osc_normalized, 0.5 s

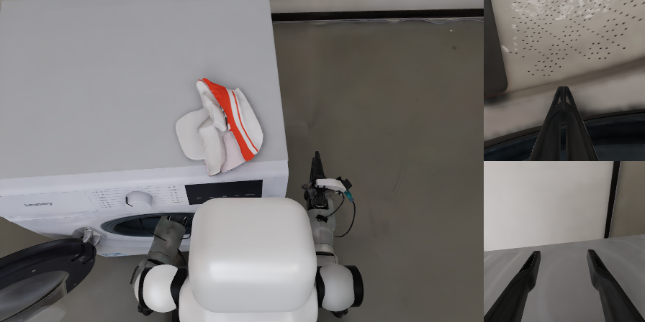R 366 -208 490, 99 -6 -10, -10 6 -99, 41. L 292 89 502, 69 -72 12, -23 -6 97, 0. Camera -37 16 1610, 33 -1 -94, -1 -100 0

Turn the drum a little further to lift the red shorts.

[0.000, 0.000, 0.000, 0.000, 0.000, 0.000, -1.00, 0.015, 0.025, -0.129, 0.260, 0.079, -0.034, -0.98]
